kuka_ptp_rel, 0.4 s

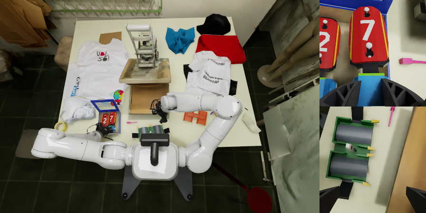R joints 36 -60 -41 -122 71 32 32, 280 -11 256, -8 29 -95, 95 30 1, 77. L joints 104 32 -28 -129 -112 -23 -5, 211 379 124, 50 -18 -85, 7 -97 24, 30. Camera -15 -31 1343, 32 2 -95, 2 -100 -1

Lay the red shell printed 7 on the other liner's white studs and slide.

R: GRIP(77.8)
L: PTP_REL {A1 0.76, A2 -0.39, A3 -1.11, A4 -1.32, A5 3.09, A6 -0.60, A7 5.14}
L: GRIP(0.0)
